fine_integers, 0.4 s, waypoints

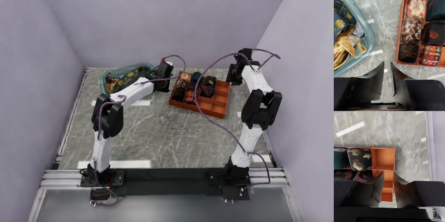R 512 -383 128, 52 -13 -84, -29 -96 -3, 25. L 464 11 131, 66 -15 -74, -21 -98 1, 16. Camera -119 10 858, 51 -2 -86, -1 -100 2
51239,-38292,12764,29309,-4441,8609,2500,46447,1102,13123,28333,-3021,11003,1631

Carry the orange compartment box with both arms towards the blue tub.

52595,-39898,12427,29255,-4646,7872,2404,47653,-1496,12406,28361,-4085,10263,1537
